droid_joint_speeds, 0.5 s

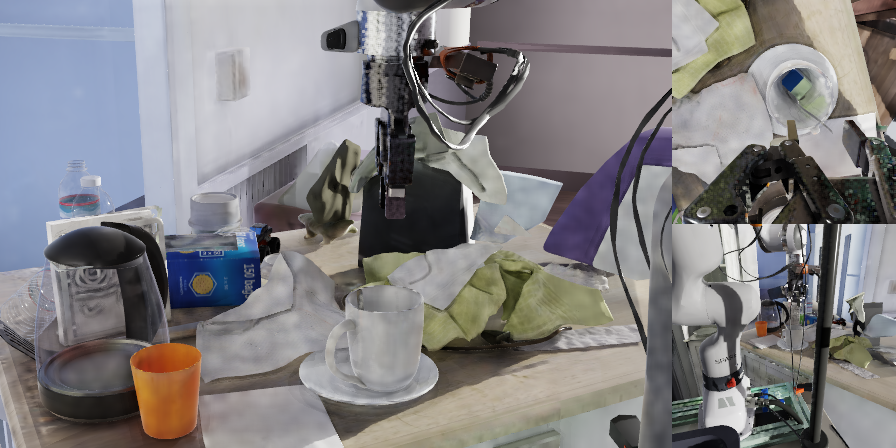R joints -4 -26 -41 -139 -16 118 -49, 289 -318 229, -1 2 -100, -25 97 3, 42. Camera 186 637 492, 17 -94 -29, -98 -17 0

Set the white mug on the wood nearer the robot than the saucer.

[0.06, 0.33, -0.16, -0.05, 0.22, 0.32, -0.23, 0.51]
